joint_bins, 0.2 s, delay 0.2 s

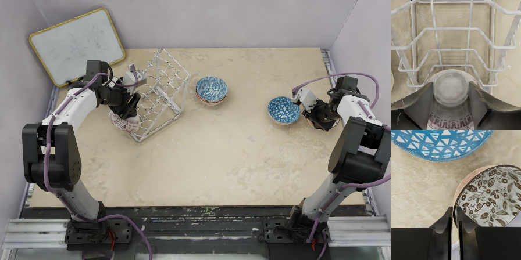R joints -21 101 68 -39 -16 -75, 356 -425 60, 36 15 -92, 79 -57 22, 5. L joints -2 98 71 -32 29 41, 398 231 106, 41 -50 -76, -77 -63 -1, 48. Camera -165 15 963, 48 -1 -87, 0 -100 1

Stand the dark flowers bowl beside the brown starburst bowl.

128 127 131 123 129 128 0 128 128 128 128 128 128 15
